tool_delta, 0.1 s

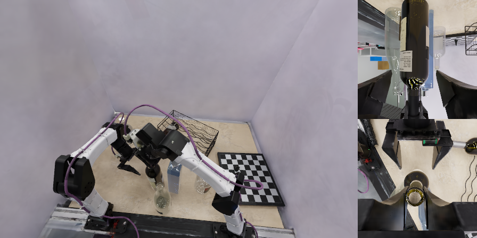R -116 580 301, -53 81 27, 46 0 89, 28. L -157 671 325, 59 74 -32, 47 2 88, 87. Camera 873, 2 72 70, 100 -3 0

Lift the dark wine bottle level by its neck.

R500500500500500500472 L501502500499501501496
